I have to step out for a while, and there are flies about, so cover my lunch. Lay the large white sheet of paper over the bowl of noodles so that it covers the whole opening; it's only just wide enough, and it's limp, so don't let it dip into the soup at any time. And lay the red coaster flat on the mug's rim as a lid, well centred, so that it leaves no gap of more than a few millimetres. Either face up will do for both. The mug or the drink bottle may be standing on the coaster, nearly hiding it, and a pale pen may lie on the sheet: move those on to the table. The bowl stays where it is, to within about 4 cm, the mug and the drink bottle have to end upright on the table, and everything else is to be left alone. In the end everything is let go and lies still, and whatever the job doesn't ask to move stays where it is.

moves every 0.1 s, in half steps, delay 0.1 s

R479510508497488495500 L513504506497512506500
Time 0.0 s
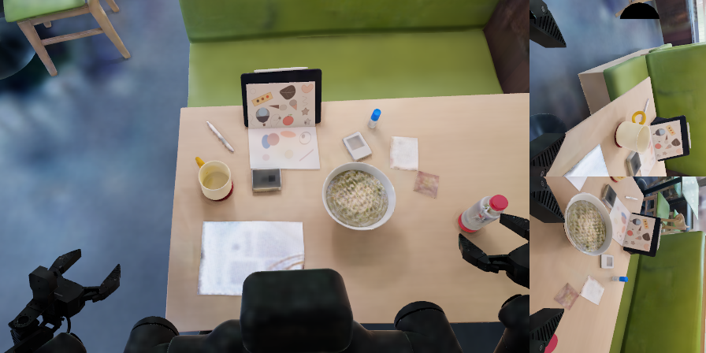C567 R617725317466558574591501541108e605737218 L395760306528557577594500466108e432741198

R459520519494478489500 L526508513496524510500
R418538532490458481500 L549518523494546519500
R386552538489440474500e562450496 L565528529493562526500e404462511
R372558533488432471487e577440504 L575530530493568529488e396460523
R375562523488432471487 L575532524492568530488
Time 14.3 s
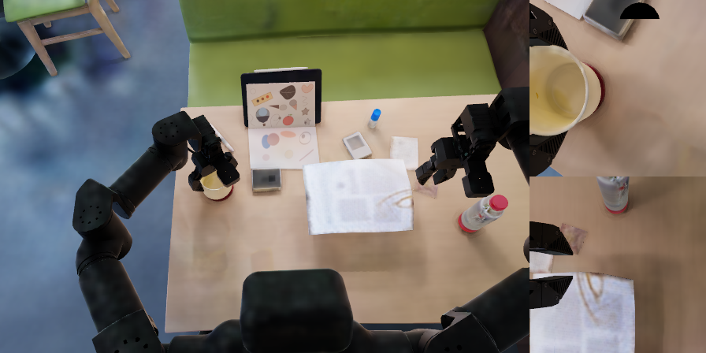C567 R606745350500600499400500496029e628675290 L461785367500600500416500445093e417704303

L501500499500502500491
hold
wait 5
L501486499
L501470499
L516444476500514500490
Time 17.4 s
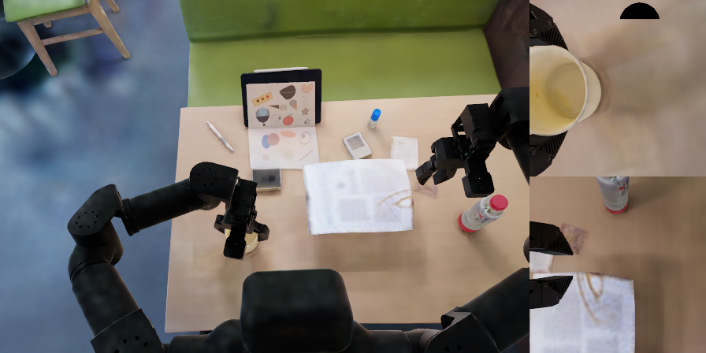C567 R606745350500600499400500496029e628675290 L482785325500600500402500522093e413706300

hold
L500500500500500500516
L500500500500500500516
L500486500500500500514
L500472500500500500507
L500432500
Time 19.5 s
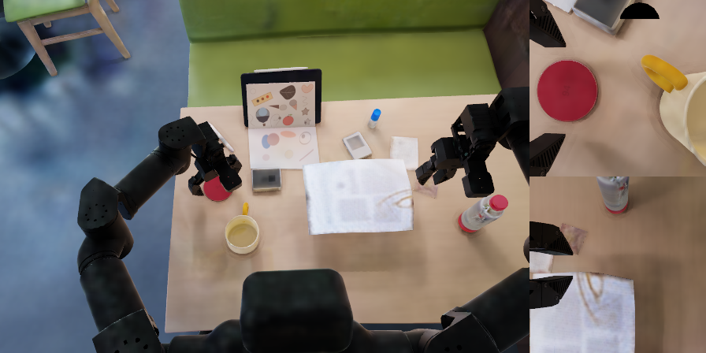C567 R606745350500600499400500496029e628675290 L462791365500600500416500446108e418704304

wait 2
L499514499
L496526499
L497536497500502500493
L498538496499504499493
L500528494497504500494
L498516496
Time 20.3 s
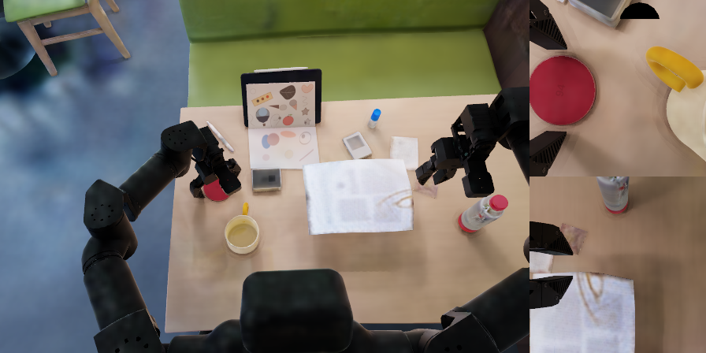C567 R606745350500600499400500496029e628675290 L461797366500600500416500446103e420706304

L501506499
L500504497
hold
L503502497
L503500497
L503500497
hold
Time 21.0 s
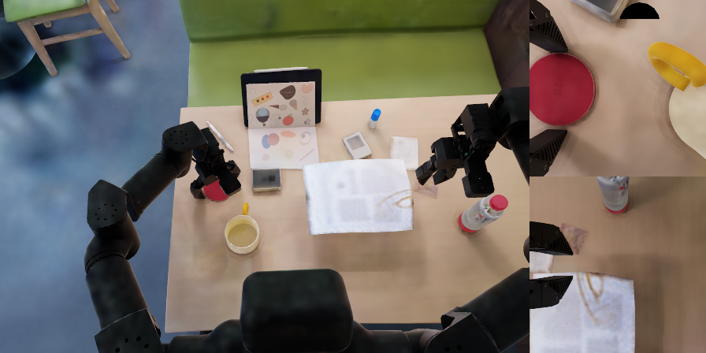C567 R606745350500600499400500496029e628675290 L461799366500600500416500447102e421707304

hold
hold
L501500499500500500495
L501502499500500500495
L499502499500500500483
L499504499500500500484
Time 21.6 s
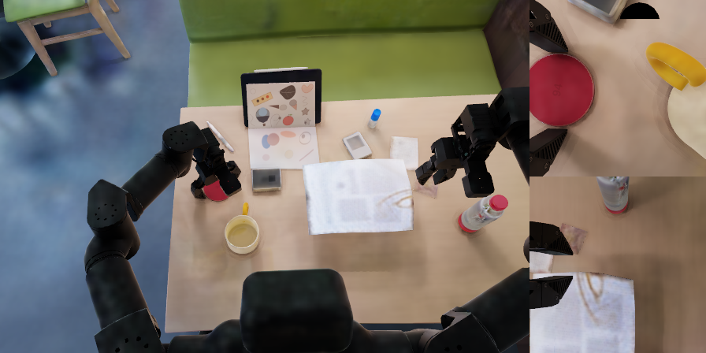C567 R606745350500600499400500496029e628675290 L461798366500600500415500447099e421707304

L499504499500498500486
L498504496500498500490
L497504497500498500491
L497504497500498500491
L496504499500498500491
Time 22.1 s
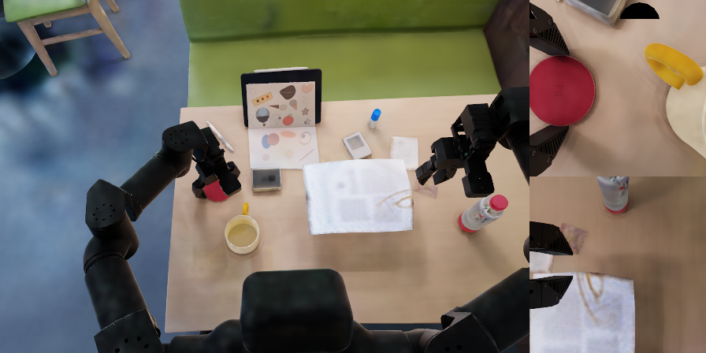C567 R606745350500600499400500496029e628675290 L462797365500600500415500448094e420706304

L496504499
L497504500
L497502500
L497502500
L500500500500500500490
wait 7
L496476502
L490452502499498499490
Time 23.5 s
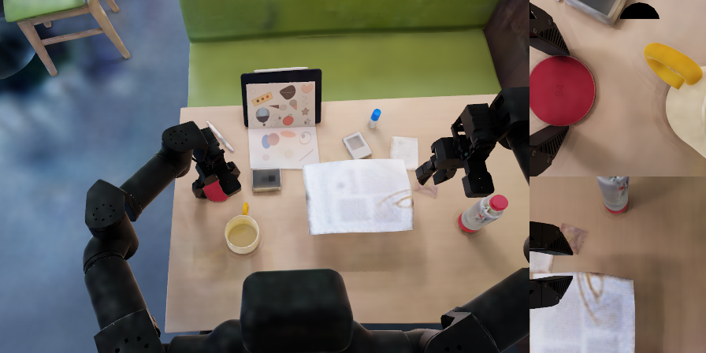C567 R606745350500600499400500496029e628675290 L462797364500600499414500448093e419705304

L500404494501516499490
L516370482503536500490
L549368458504560498490
L563382441504572498490
L572412422503578497490
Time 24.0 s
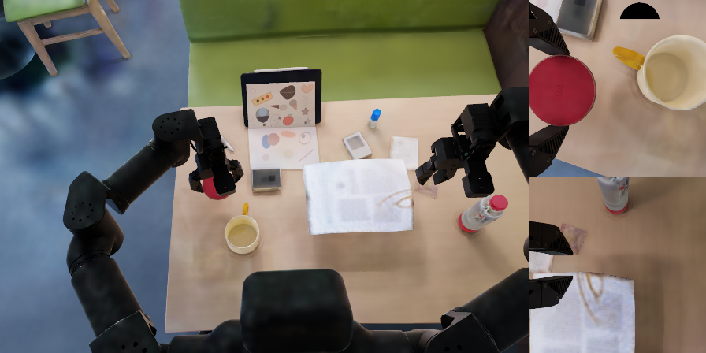C567 R606745350500600499400500496029e628675290 L468770355500600499401500483093e415697305

L576432418503578497490
L576460412501574499490
L570476415501568501490
L547488435501548501490
L530492460500530500490
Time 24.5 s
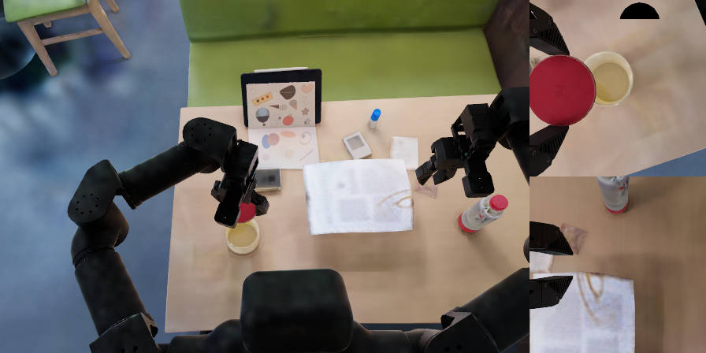C567 R606745350500600499400500496029e628675290 L484761336500600499407500538093e419692307

L510494485500512500490e505474507
L504496496e502474504
L496494504
L500498503
L500496503
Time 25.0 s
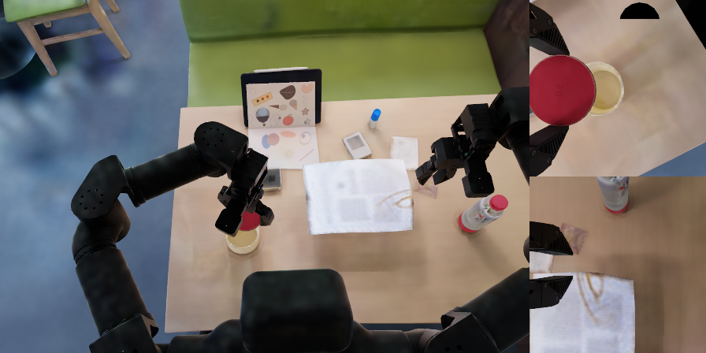C567 R606745350500600499400500496029e628675290 L486761332500600499412501547093e420690309

L499496504
L500498503
hold
hold
hold
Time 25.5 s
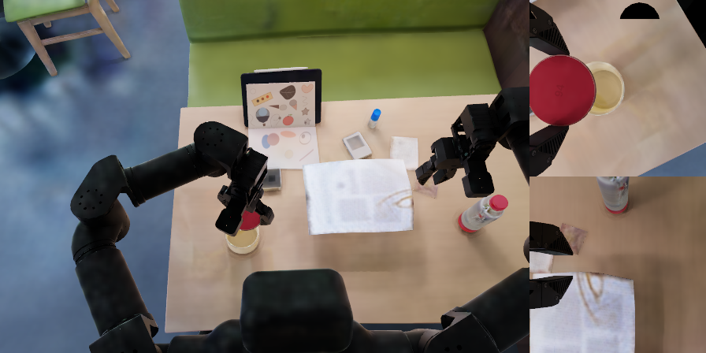C567 R606745350500600499400500496029e628675290 L486761332500600499411500546093e419690308

hold
L497508492
L493516483
L487534464
L482548451500502500490e466516481
L488552460e476518484
L492548476
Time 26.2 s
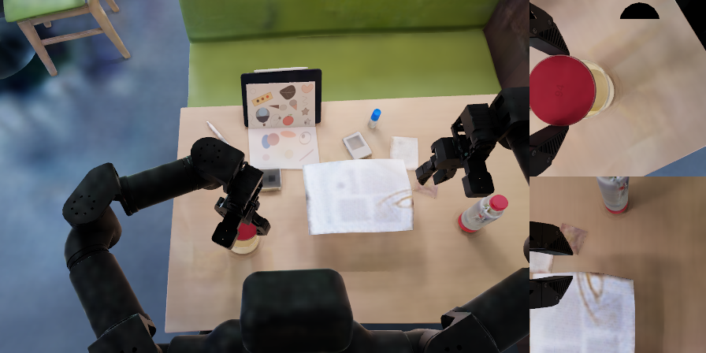C567 R606745350500600499400500496030e628675290 L483769326500600501412500547093e416693306

L497536489
L498528493
L500518497
L500512497
L501506499
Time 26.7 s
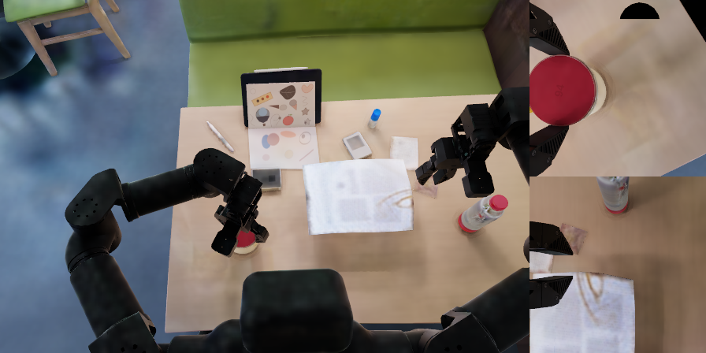C567 R606745350500600499400500496030e628675290 L483775324500600500412500547093e415696305

hold
hold
hold
L501502499500500500516
L500502500500500500516
L500500500500500500513
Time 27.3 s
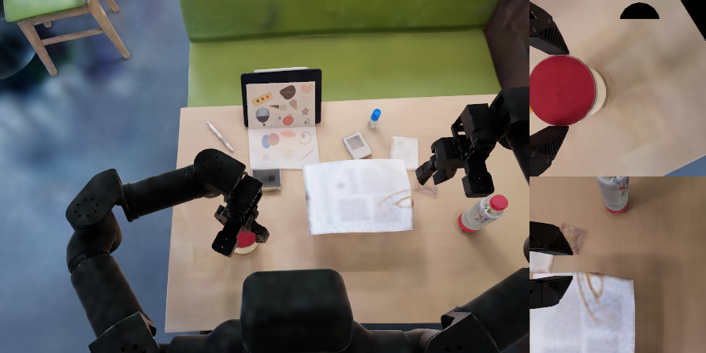C567 R606745350500600499400500496030e628675290 L483775324500600500411500547102e415696305

L499500499500500500506
hold
hold
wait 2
L500484500
L500468500
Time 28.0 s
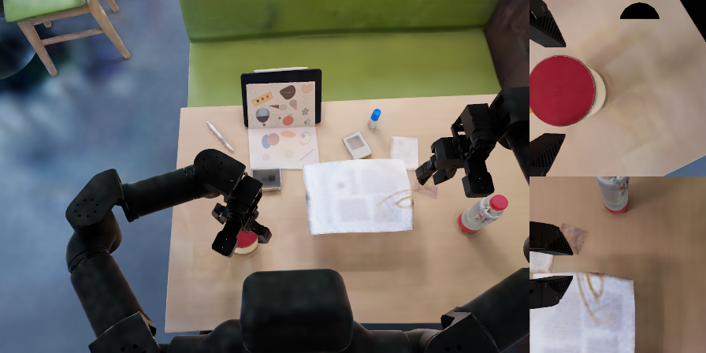C567 R606745350500600499400500496030e628675290 L483775324500600500412500547108e414695304

L478426504
L454392507
L407404511
L370434507501504499500
L363454503
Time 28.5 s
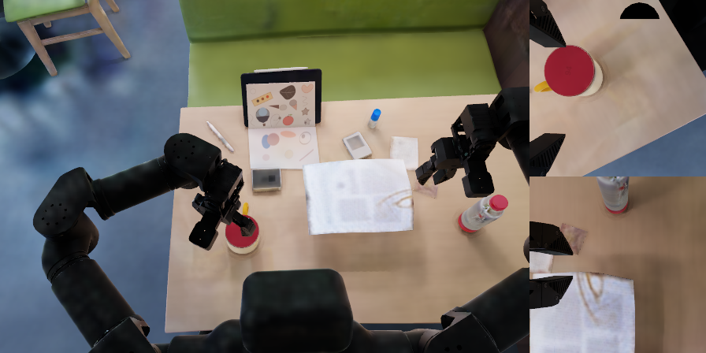C567 R606745350500600499400500496030e628675290 L465755324501600499411501546108e404686298

L376460504
L411472501501500501500
L443482500
L477492498
L492496500e495486493
